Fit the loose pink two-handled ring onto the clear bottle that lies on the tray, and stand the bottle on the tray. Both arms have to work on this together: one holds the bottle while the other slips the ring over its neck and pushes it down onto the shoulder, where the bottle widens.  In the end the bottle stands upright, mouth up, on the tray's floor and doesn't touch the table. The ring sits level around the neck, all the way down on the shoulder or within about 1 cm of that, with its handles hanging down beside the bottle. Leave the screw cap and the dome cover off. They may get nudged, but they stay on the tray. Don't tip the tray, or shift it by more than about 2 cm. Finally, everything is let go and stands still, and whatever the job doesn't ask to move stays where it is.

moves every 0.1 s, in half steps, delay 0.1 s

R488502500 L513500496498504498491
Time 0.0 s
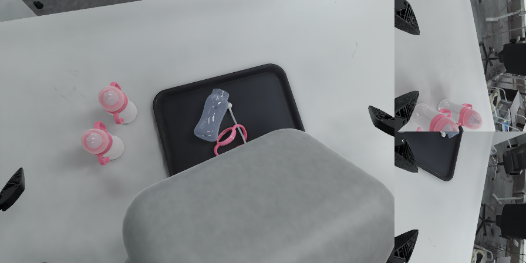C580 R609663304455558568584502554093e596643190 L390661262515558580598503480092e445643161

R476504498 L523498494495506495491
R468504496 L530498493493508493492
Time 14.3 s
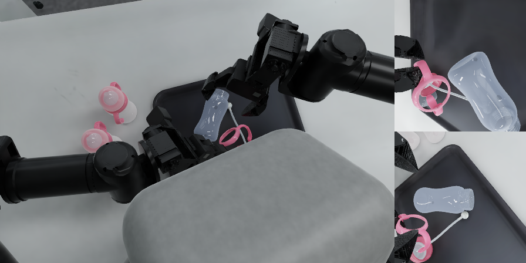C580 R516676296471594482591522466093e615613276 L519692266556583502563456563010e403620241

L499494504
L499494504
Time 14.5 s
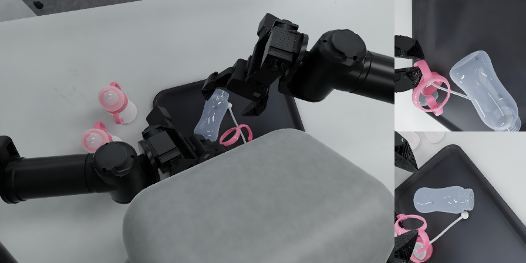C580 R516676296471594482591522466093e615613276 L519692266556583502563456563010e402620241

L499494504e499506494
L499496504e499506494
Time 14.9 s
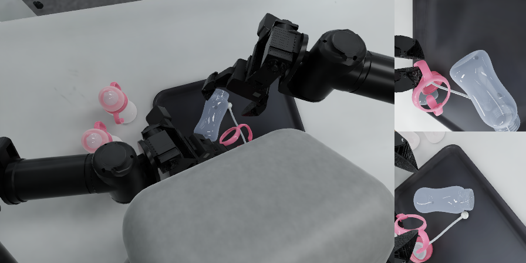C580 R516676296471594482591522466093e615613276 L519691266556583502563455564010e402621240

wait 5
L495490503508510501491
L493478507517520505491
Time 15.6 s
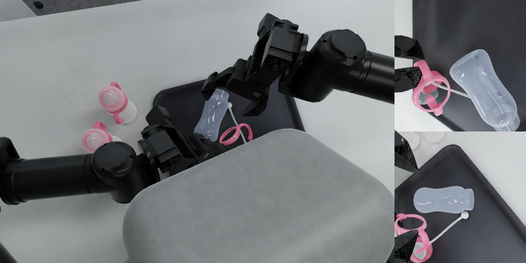C580 R516676296471594482591522466093e615613276 L519690267556583503566454558010e402619241

L492480509515516505491
L493480505516518503491
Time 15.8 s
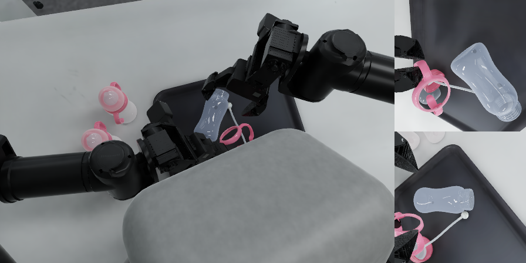C580 R516676296471594482591522466093e615613276 L518688267555584504569452553010e401618241

L489478504521522506491
L491482506515516505491
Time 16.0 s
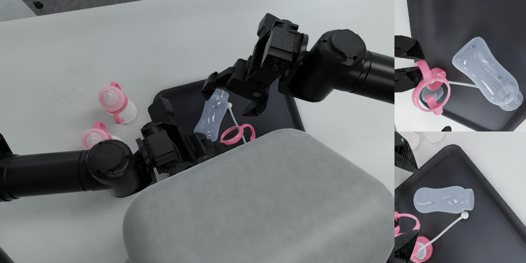C580 R516676296471594482591522466093e615613276 L517685268553584506575449543010e401616242

L493482505515516505491
L488480508521520506491
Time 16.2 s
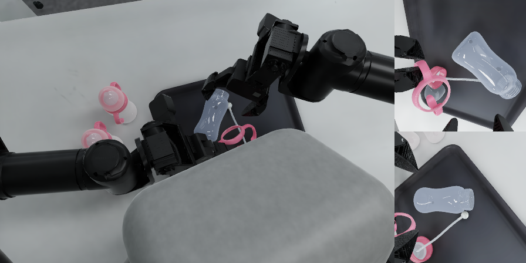C580 R516676296471594482591522466093e615613276 L517684268553585507577449538010e400614243

L493482507516516503491
L493486505511512504491
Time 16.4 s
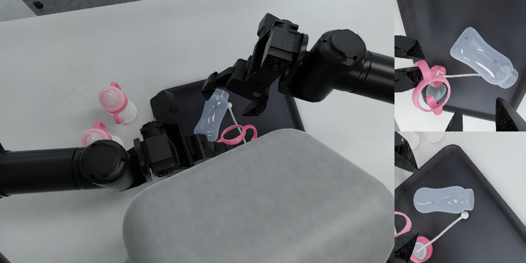C580 R516676296471594482591522466093e615613276 L516682269552585509580447529010e400613243

L491486506513512505491
R496510497 L491480506519518506491
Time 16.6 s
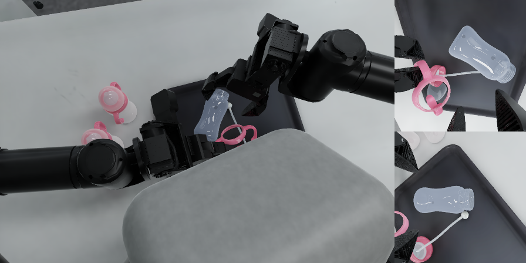C580 R516676296471594482591522466093e615613276 L515680270551585512583448520010e399611244

R493522497 L486478510523520506491
R493522495 L491482506517514505491
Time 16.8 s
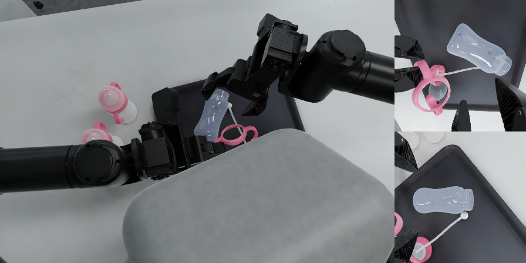C580 R515678296470594482591522466093e615613276 L514678270550585515585448511010e398609244

R493522495 L489484506517514505491
R491524494 L488480508522518504491
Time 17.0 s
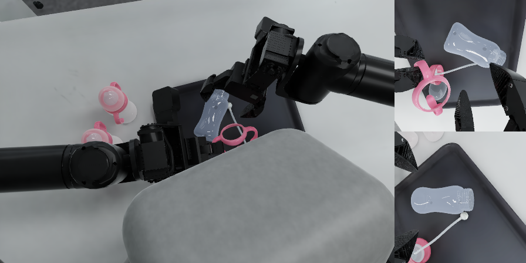C580 R514679296470594483591522466093e614614276 L513677271550585517586449505010e397608244

R493524493 L488482510520514504491
R493526495 L488480510519514506491
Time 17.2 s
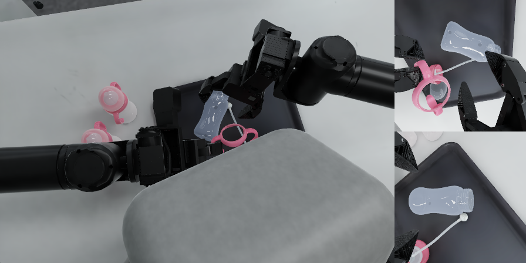C580 R514682295470594482591522466093e614615276 L512675272550584521586450496010e396606243

R491528496 L486478508521518506491
R493524493 L488480508520514504491
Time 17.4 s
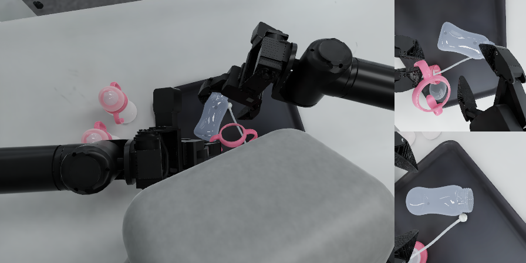C580 R513685295470594482591522466093e613616276 L511672273549583525587453485010e395604243

R493524493 L486482510518514503491
R491528494 L486480510520518504491
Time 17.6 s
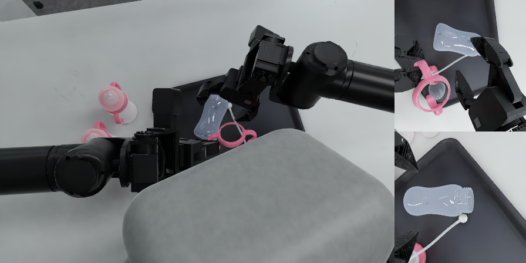C580 R512686295470594483591522466093e612617276 L510671273550582527587454480010e394602242

R491526492 L488482512520514504491
R493524493 L488482510518512501491
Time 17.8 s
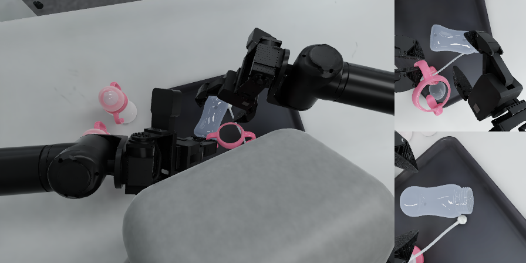C580 R511689294470594482591522466093e611618276 L508668275551580531585458470010e392600240

R493524495 L486482508518514501491
R493526493 L484482511518514503491
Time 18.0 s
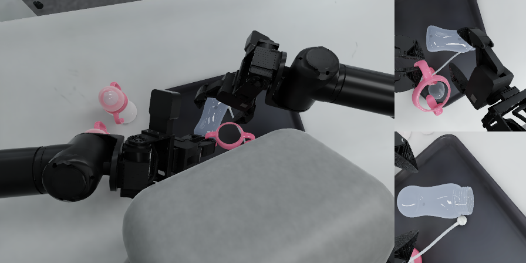C580 R511691294470594483591522466093e611619276 L507667275552579533584460464010e391599239

R495518493 L491486506512510502491
R495516495 L493488507512508502491
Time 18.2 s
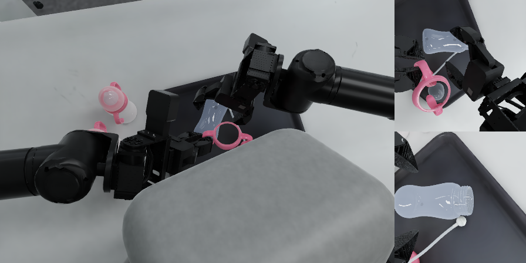C580 R510693293470594482591522466093e610620276 L506665276552578535583463458010e390597237

R494518497 L491486506512510502491
R495520495 L491486506512510500491
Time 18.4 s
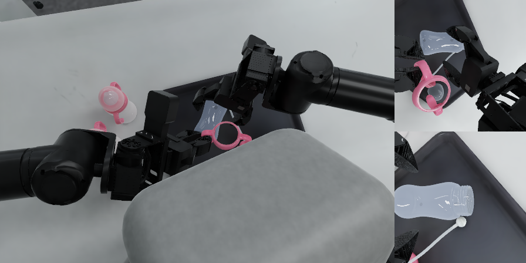C580 R510694293470594482591522466093e610620276 L505665276553577536582465455010e389596236

R495518493 L492486511512510500491
R495514495 L493488507510508502491
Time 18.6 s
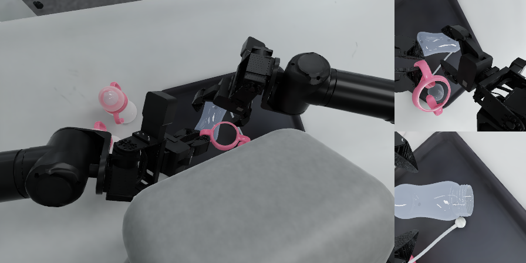C580 R509695293470594482591522466093e609621276 L505663277554575537580467450010e389595235

R497510495 L495490507508504501491
R496510497 L495492505506504501491
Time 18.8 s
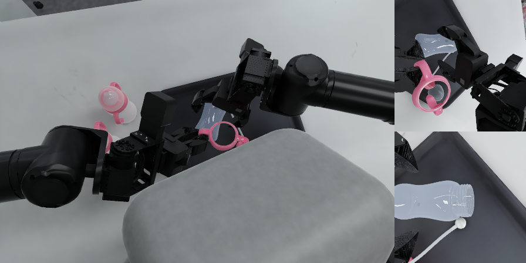C580 R509696293470594482591522466093e609621275 L504662278554575538579469448010e388594234

R497512495 L495492505506506501491
R497512495 L495490507508506501491
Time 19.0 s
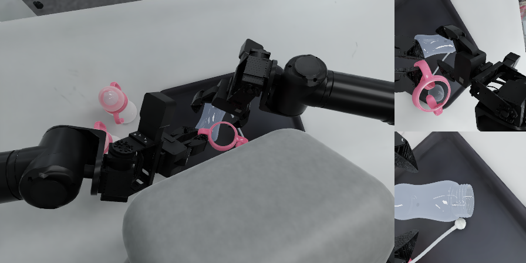C580 R509697293470594482591522466093e609622275 L503662278555574538578470446010e388594233

R497512495 L495490505508506501491
R496510497 L497492504506506501491
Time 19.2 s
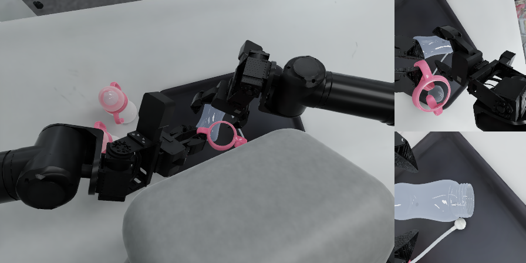C580 R508698292470594482591522466093e608622275 L503661278555574539577472443010e387593233

R497510495 L497492506506504501491
R496510497 L495492505506504501491
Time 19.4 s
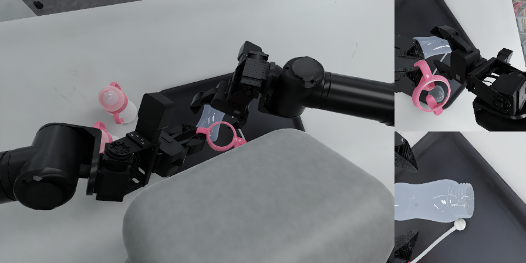C580 R508699292470594482591522466093e608622275 L503661279556573540577474441010e387593232

R497510495 L495492503506504499491
R498508498 L497492506506504499491
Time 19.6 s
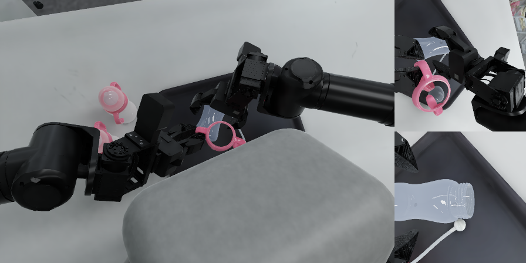C580 R508699292470594482591522466093e608623275 L502660279556572540575475439010e387592231

R499508496 L497494504504504501491
R496510497 L497494506504504501491
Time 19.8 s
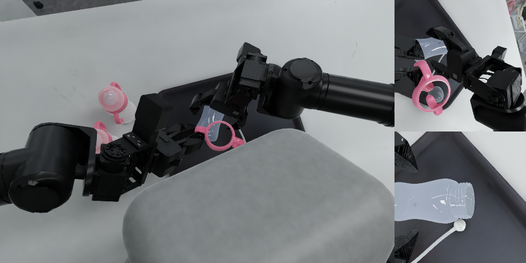C580 R508700292470594482591522466093e607623275 L502659279557572540574476438010e386592230

R497510495 L495492505506504501491
R497510495 L495492505506504501491
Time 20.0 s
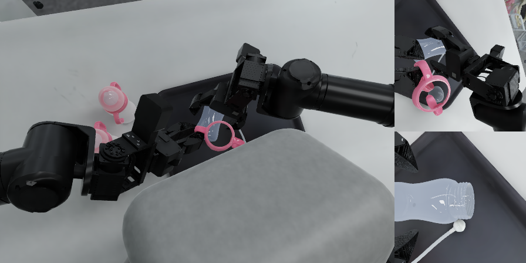C580 R508701292470594482591522466093e607623275 L501659279557571541574477437010e386592230

R497510495 L497492504506506501491
R498508498 L497494504
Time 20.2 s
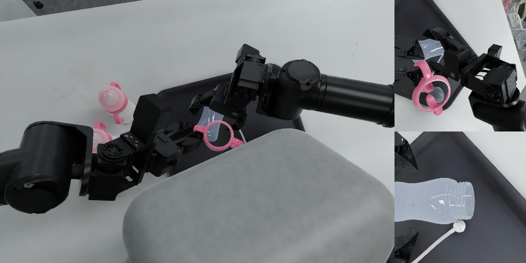C580 R507701292470594482591522466093e607623275 L501658279558571541573479435010e386591229

R498504498500500500460 L499498504
R498502498500500500460 L500498502
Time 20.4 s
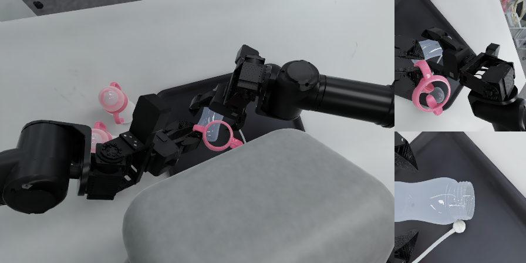C580 R507702292471594482591522466088e607624275 L501658280558571541572479434010e386591229

R498502498500500500460
R498502498500500502460
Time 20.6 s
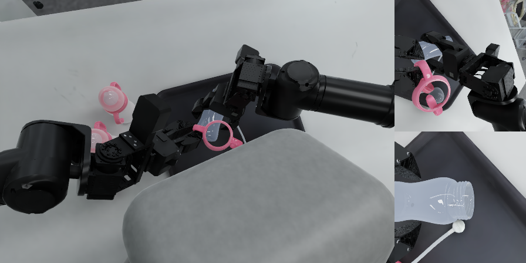C580 R507702292470594482591523466059e607624275 L501658280558570541572479434010e386591229

R498502498500500500460
R502502498500500500460
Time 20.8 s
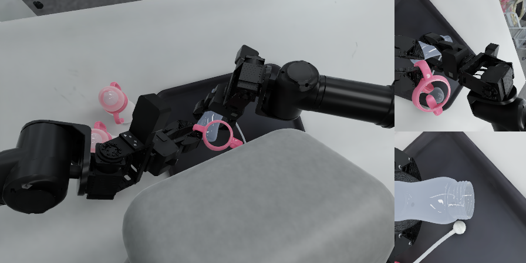C580 R507702291470594482591523466059e607624275 L501658280558570541572479434010e386591229

R502502500500500500460
hold
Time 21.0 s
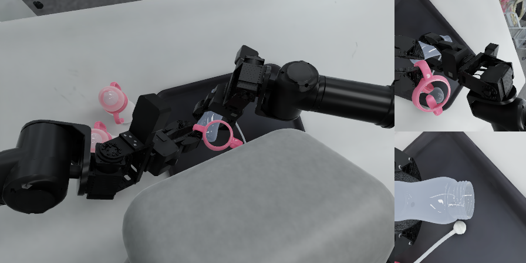C580 R507702291470594483591523466059e607624275 L501658280558570541572479434010e386591229

hold
hold
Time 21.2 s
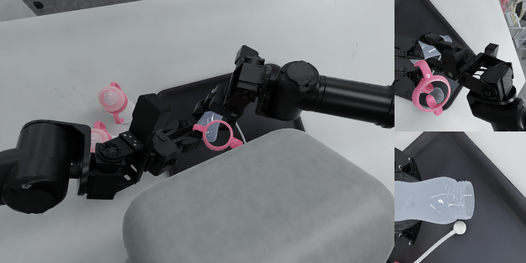C580 R507702291470594482591523466059e607624275 L501658280558570541572479434010e386591229

hold
R502488500503492507490
R502476502506486513490
R499468508507484516490
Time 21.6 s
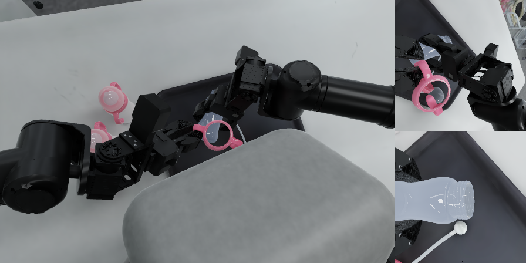C580 R508701291467593482592527471059e609622275 L501658280558570541572479434010e386591229

R494474509506490511490
R494480509508486514490
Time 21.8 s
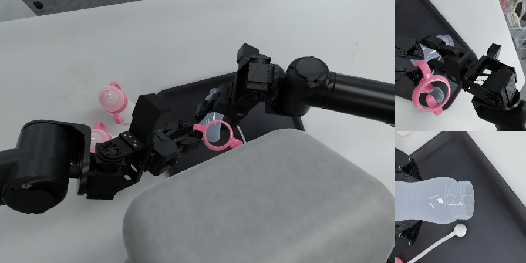C580 R507698291464592482592531476059e610621274 L501658280558570541572479434010e386591229

R495480507512476521490
R498480512516476523490
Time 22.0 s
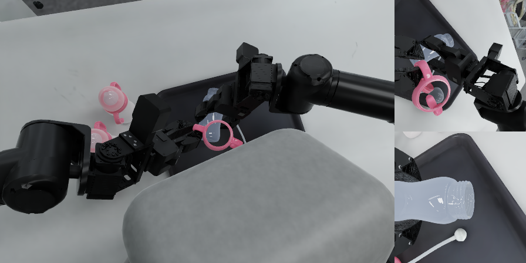C580 R507696291457589482590541488059e612619274 L501658280558570541572479434010e386591229

R500480512516478523490
R498480510516476525490
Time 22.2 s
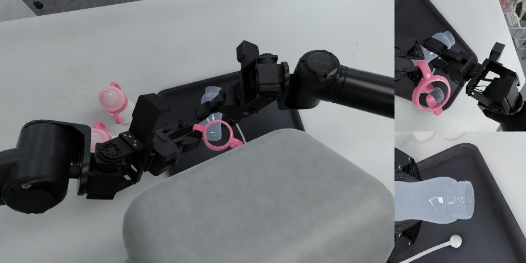C580 R507695291453586483588547495059e614618274 L501658280558570541572479434010e386591229

R498482512516476523490
R498482512518478524490
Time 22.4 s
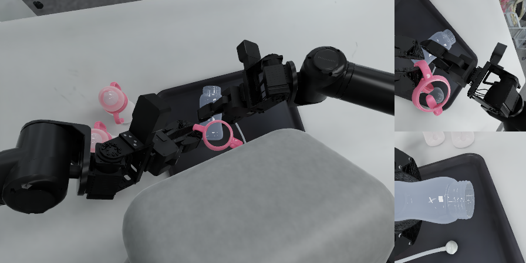C580 R507694291447583482584554506059e615617273 L501658280558570541572479434010e386591229

R496480511520478524490
R498482510520478522490
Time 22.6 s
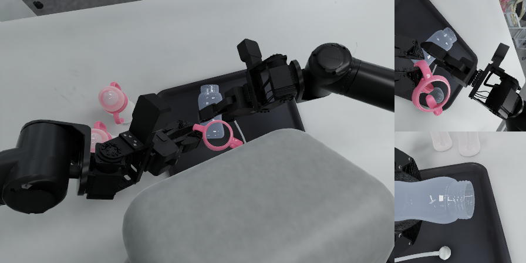C580 R506692292441579484578561517059e616616273 L501658280558570541572479434010e386591229

R496482509520478522490e508502491
R496484509520478522490e508504489
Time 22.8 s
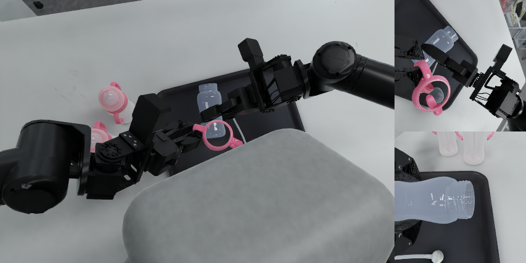C580 R506691292437576484571565528059e617616272 L501658280558570541572479434010e386591229

R494484509520480524490
R494484509522480522490
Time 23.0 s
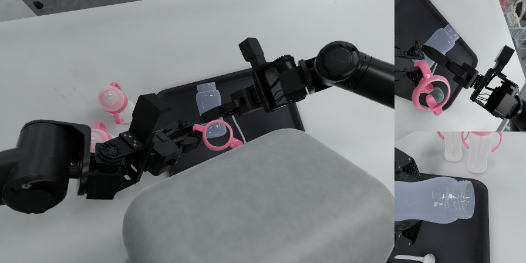C580 R506690293432571484563568538059e618616271 L501658280558570541572479434010e386591229

R495486507522478522490
R493484505522478522490
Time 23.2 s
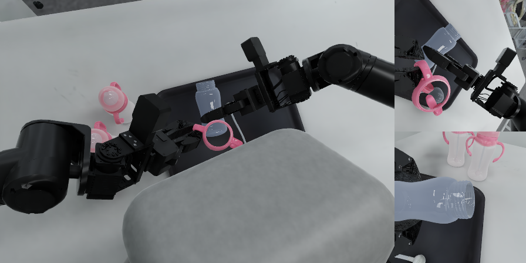C580 R505689294427567484554569548059e619616270 L501658280558570541572479434010e386591229

R495486507524480523490
R493486507524482523490
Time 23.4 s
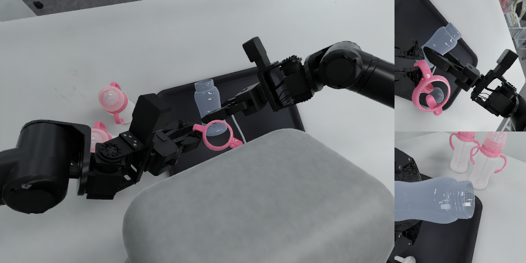C580 R505688295423562485544569558059e621615269 L501658280558570541572479434010e386591229

R493490505525482521490
R493492503521484516490
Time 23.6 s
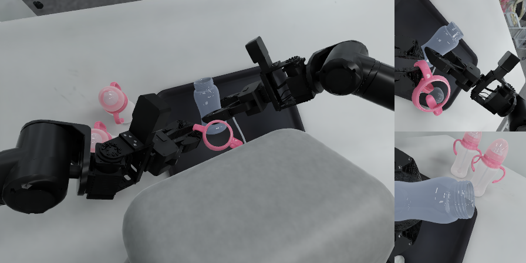C580 R505688296420558485536566566059e622615268 L501658280558570541572479434010e386591229

R494494499518486514490
R494492501521484516490 L498500512
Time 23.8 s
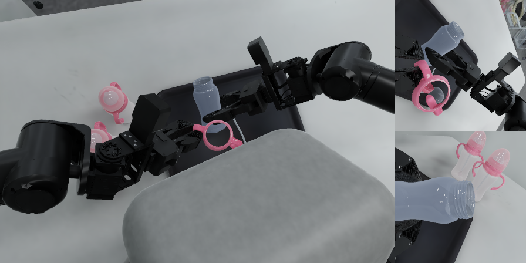C580 R504688296418555485529563572059e622616267 L501658280558570541572479434010e386591229

R493494503525484519490 L496500522
R493498503527484521490e504518480 L496500530
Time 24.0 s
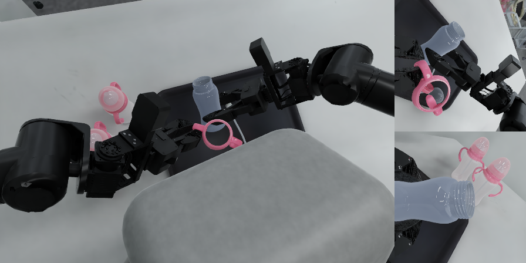C580 R504687297415551485520557580059e623616265 L500658282558570541572479434010e386591229

R495502503527484519490e499522482 L496500530
R495500507527484519490 L496500530
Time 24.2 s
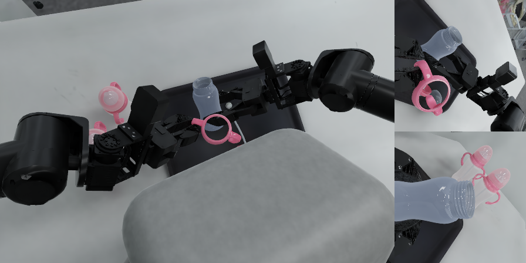C580 R504687297412545485510548587059e623618263 L500658285558570541572479434010e386590231

R492498509527484519490 L496500532
R492502509529486520490 L496500530
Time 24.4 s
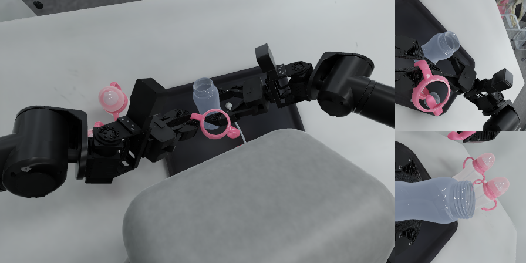C580 R503687299410541485501538592059e622620262 L499658288558570541572479434010e387590232

R493504507529486520490 L494500529
R493508505527488517490 L494500529
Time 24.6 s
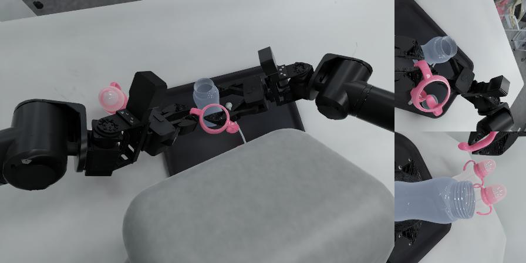C580 R503687299408537484496531595059e621622262 L499658290558570541572479434010e387590233

R495508507529488518490 L496500530
R496504501516492511490 L499500518
